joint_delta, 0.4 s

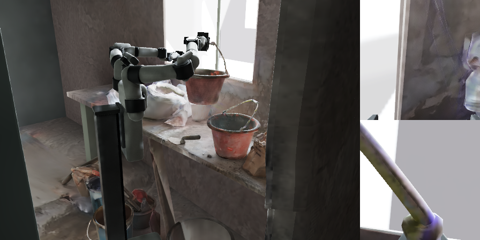R joints -93 39 -50 -110 9 19 -28, 487 122 612, 68 70 -22, 17 15 97, 14. L joints -91 83 -74 -105 11 42 -23, 492 465 444, 77 43 -47, -41 -24 -88, 53. Camera -366 -1569 827, 35 87 -34, 93 -38 0

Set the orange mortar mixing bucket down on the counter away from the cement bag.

R517426472538459519535486 L497544498528496482485501
